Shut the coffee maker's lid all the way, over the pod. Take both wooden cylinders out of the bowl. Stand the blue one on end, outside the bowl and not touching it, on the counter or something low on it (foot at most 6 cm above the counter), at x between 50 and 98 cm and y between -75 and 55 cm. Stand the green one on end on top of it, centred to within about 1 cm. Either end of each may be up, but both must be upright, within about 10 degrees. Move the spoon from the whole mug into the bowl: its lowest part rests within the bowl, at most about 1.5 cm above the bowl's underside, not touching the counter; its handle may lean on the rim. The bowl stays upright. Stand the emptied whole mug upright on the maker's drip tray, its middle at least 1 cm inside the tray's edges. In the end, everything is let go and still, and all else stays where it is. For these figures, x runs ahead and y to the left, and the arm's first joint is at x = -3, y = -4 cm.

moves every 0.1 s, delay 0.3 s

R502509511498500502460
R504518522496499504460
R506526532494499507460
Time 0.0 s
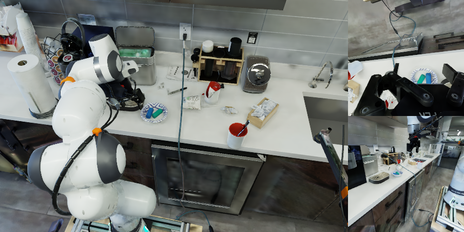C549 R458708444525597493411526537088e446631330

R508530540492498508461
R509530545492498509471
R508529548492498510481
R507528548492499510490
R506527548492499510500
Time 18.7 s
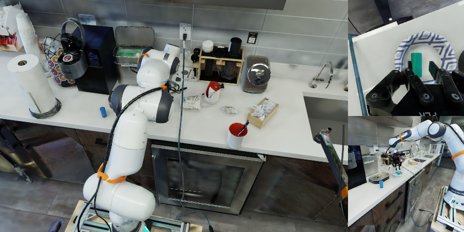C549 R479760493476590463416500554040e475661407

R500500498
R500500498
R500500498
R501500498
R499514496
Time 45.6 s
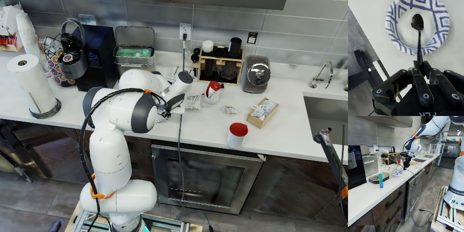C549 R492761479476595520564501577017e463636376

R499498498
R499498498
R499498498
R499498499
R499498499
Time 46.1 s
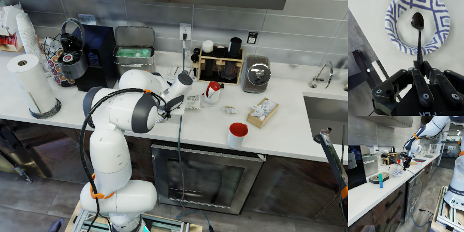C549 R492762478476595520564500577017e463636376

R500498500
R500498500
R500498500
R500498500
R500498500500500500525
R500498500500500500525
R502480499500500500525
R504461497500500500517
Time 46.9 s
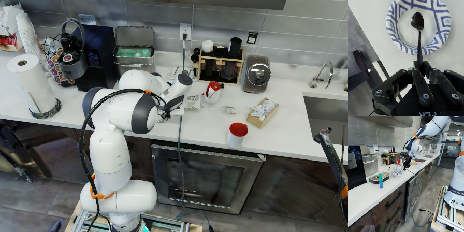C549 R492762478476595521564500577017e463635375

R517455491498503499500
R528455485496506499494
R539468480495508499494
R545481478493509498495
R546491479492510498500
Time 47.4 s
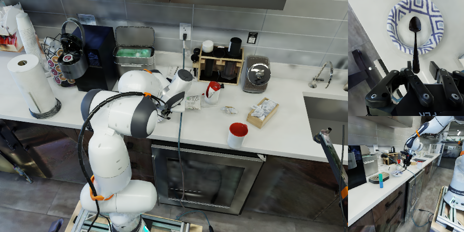C549 R495752477477595522565498576041e464633370

R546495481492510497500
R545495483492510497500
R546494483492510497500
R546493483492510497500
R547493482492510497500
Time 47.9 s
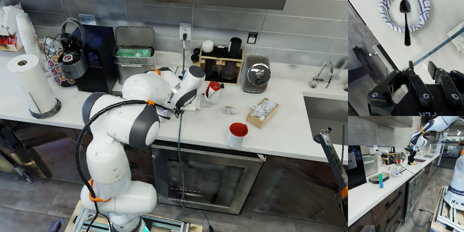C549 R510746469482596520572499570036e466632363

R548494482492510497500
R548495483492510497500
R549495483492510497500
R550496484491510497500
R551497484491510496500
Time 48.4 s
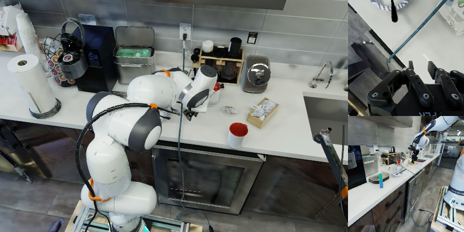C549 R525743462487598517579500562036e468632362

R551498485491510496500
R552498485490510496500
R552498485490510496500
R552497485490510496500
R551498485491510496500
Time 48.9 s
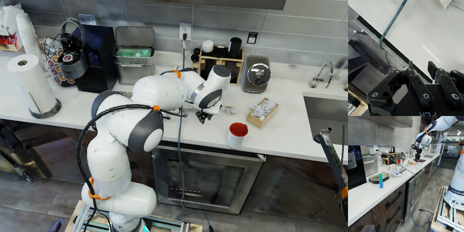C549 R541740454492599513585500552036e470633363

R539499490492508497500
R536500491492507498500
R533500492492507498500
R532500493492506497500
R529500494493505497500
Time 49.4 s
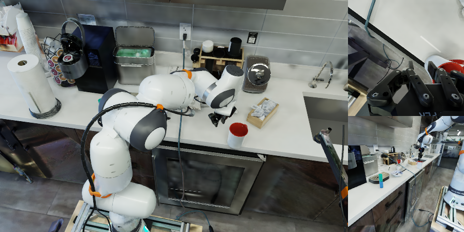C549 R556739448496600509590500544036e473634366

R525503495493505498500
R521506496493504498500
R519507497494504499500
R518508497494504499500
R517508498494504499500
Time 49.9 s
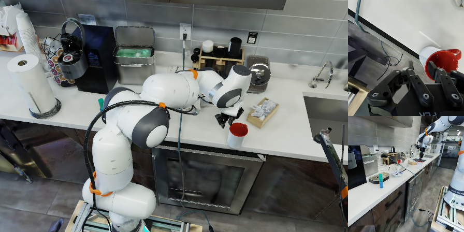C549 R564738445498600506592499539036e475635369

R517508498494503499500
R516507499495503499500
R514506500495503499500
R511504501496502499500
R509503502496502499500
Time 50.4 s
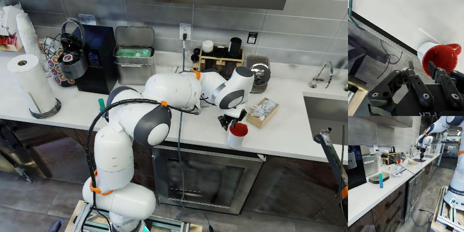C549 R567740443499600504593499537036e476636371

R509502503496502499500
R509502503496502499500
R509502503496502499500
R507502502497501499500
R505502501
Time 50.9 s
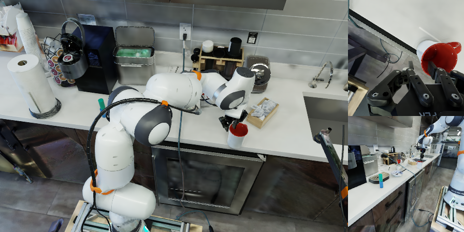C549 R568741443499600503593500536036e476637373

R502501500
hold
R498498500
R498498500
R498498499
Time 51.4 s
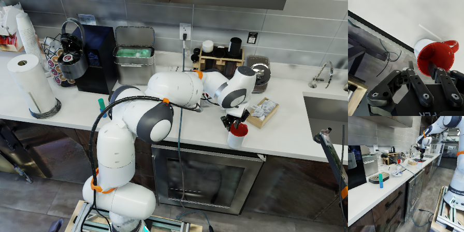C549 R570742443500600500594500535036e477638376

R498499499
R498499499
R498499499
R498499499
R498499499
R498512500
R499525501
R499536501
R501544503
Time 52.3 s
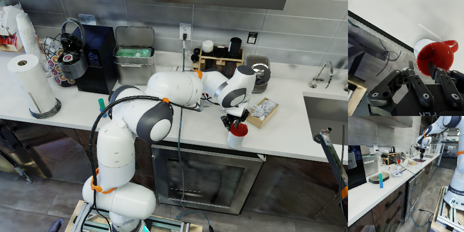C549 R570742443501600500594500535036e477639376

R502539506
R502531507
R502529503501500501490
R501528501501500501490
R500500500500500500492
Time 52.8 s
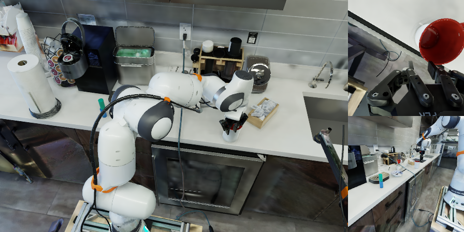C549 R570748443501600499594500534036e478639378

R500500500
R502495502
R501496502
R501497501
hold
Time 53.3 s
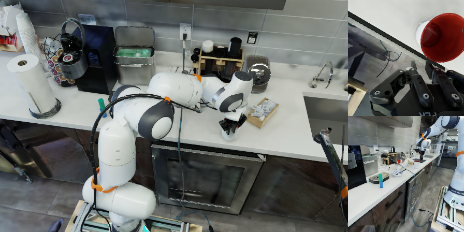C549 R569749443501600499594500535025e478640378

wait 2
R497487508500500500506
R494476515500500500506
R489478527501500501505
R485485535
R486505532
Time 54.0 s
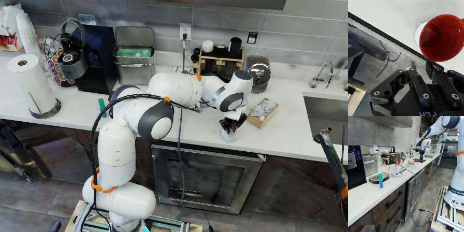C549 R569746444501600499594499535032e477639378

R489523527
R495537517
R501545512
R504540509
R504532508
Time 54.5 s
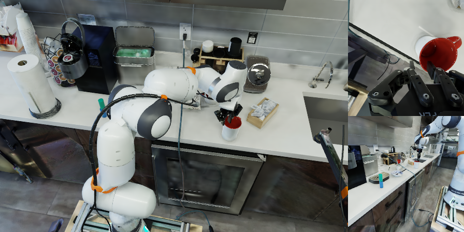C549 R563744453500600499593500536032e476640379

R504520506502500500494
R503512506503500501494
R502507506503500501469
R502506506504500501474
R502506506504500501476
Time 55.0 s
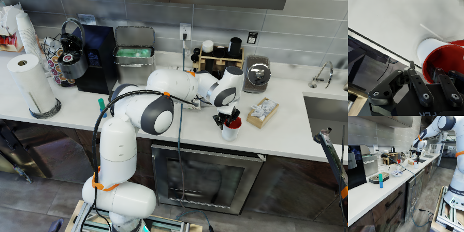C549 R564753454501600497594500535026e477643384

R502506506503500501486
R501506504503500501492
R501507503502500501493
R500505503502499501493
R500503503
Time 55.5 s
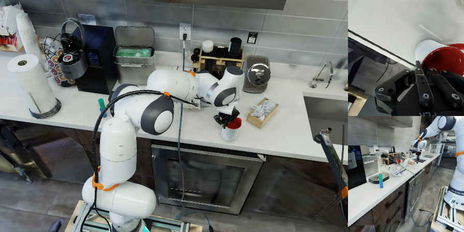C549 R564752455501600498594499534007e477643384

R499490502
R499478502
R499458502
R498440501
R500443501
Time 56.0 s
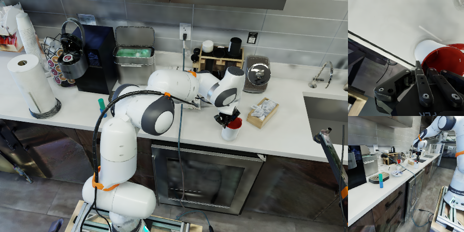C549 R565752455501600500594499534007e477642384

R501455498
R502471495
R502484494
R503489495
R503489495
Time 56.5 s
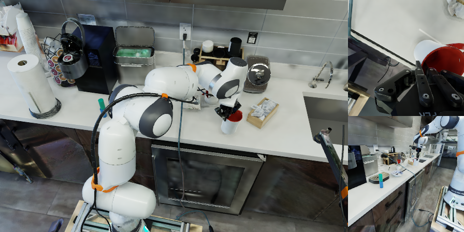C549 R564740457499600502593500536007e477640380

R503489497
R502490498
R501492499
R500496499
hold
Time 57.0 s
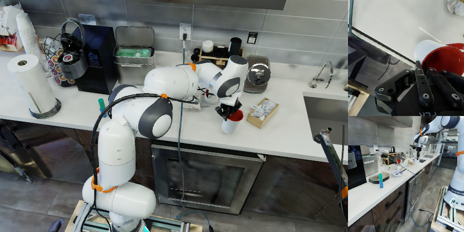C549 R565738456500600500593500535007e476640379

hold
R499502500
R499502501
R499502501
R499502501
R499502501
R500502500
hold
R500502500
R500502500
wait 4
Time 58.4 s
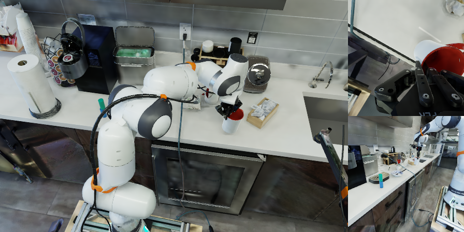C549 R564737455500600500594500535007e476639378

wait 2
R487489506500496500493
R474478511501493500493
R461467516501489499493
R452458517501487500493
R447455515501486501493
R446456513502487501493
R448463511502487501493
R450471510501487501493
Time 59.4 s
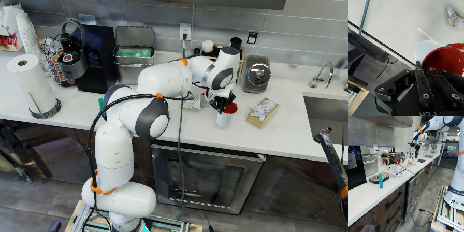C549 R554729462502600500589499546007e473637376

R462481505501490501493
R462487506500490500493
R460489507500489500493
R468491504500491500493
R463491506501490500493
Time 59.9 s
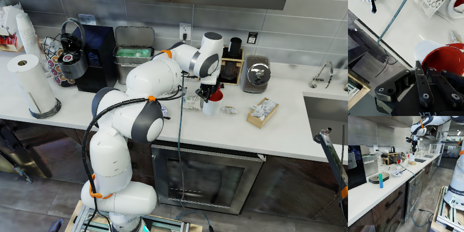C549 R538719468502600501582498558007e469634370

R460491507501488500493
R455492509501486500493
R451493511501485500493
R450494512501484500493
R451496512501484500493
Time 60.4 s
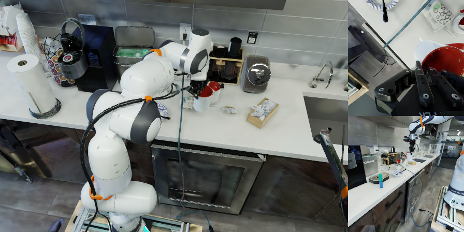C549 R526717473502600501575497567007e466633368

R452497512501484500493
R453499513502484500493
R453500513502483500493
R454501514502483499493
R454501515503483499493
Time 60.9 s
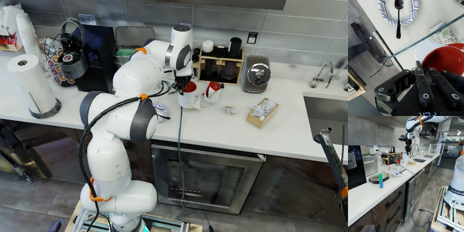C549 R509717479502600501564498577007e464633367

R455502516503484499493
R456504516503484499493
R456505517503484499493
R457506518502484499493
R457508519502484499493
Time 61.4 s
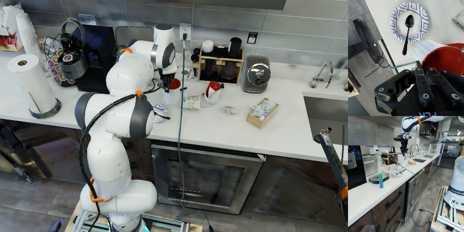C549 R490719485502600502549497587007e461633368

R457509521502484499493
R458509522502484499493
R458509523502484499493
R458508524502484499493
R458506525502484499493
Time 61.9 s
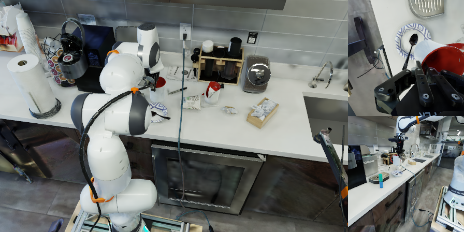C549 R475722490502600504535496594007e458633370

R457506527502484499493
R457506528502484499493
R457506528502484499493
R457507528502484499493
R457507528502484499493
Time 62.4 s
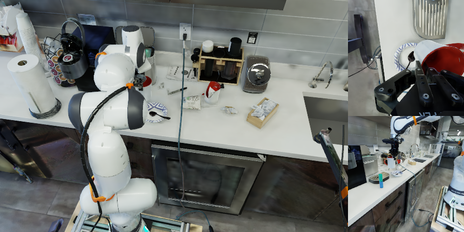C549 R456726496502600505517495598007e455635375

R457508529502484499493
R459509528502485500493
R470506524501488500493
R480512520501491500493
R488515517501493500493
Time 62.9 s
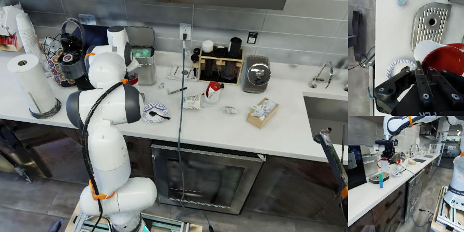C549 R441729502502600506502494600007e452637381

R491517514501494500493
R492517513502494500493
R493510511502495500493
R495508509502496500493
R496506507501496501493
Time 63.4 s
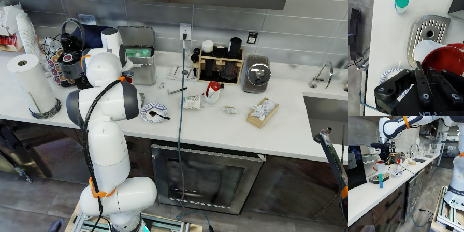C549 R435735506502600506495494600007e450640386

R497507506501497501493
R497508506501497501493
R497509506501497501493
R497510505502497501493
R498507505502497501493
